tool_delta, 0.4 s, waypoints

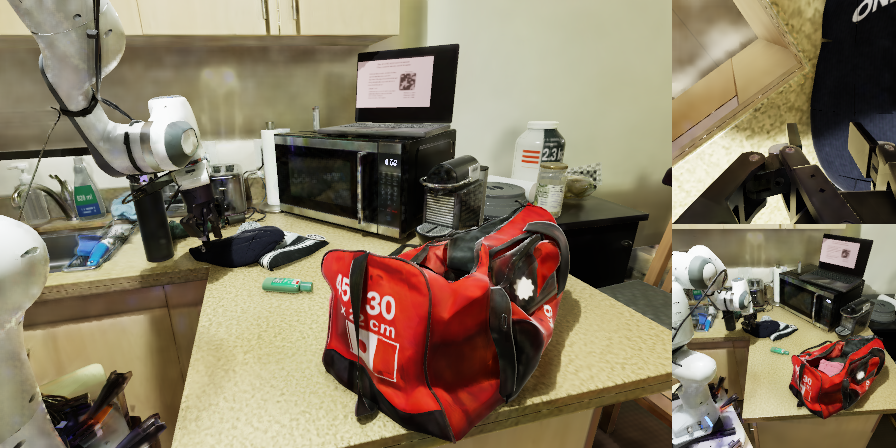R -323 340 867, 8 98 17, 35 -18 92, 40. Camera 427, -1 34 94, 100 3 0

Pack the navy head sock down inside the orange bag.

R506505558498502499501
